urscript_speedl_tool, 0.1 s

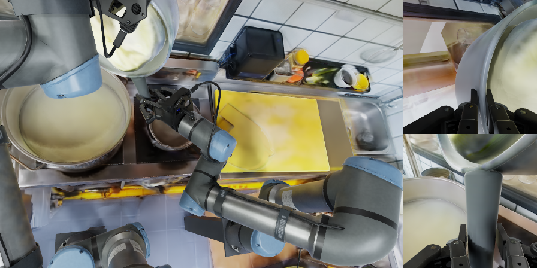R 48 715 336, -67 42 61, 67 -1 74, 35. L -2 432 442, 40 66 64, -37 75 -54, 10. Camera 1036, 30 91 29, 95 -31 0

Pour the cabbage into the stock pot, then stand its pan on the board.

speedl(in_tool([0.017, -0.024, 0.054, -0.17, 0.11, -0.04]), a=5) # right
rq_move(255) # right
speedl(in_tool([-0.028, 0.012, -0.031, 0.00, 0.00, 0.14]), a=5) # left
rq_move(254) # left
